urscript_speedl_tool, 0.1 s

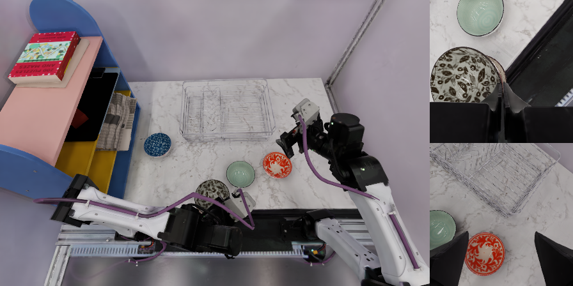R 220 584 370, -49 41 77, 77 -19 60, 84. L 12 683 155, 47 64 61, 64 23 -73, 2. Camera 858, -2 87 50, 100 3 0

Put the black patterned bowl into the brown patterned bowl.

speedl(in_tool([0.000, 0.000, 0.000, 0.00, 0.00, 0.00]), a=5) # right
rq_move(0) # right
speedl(in_tool([0.000, 0.000, 0.000, 0.00, 0.00, -0.03]), a=5) # left
rq_move(255) # left
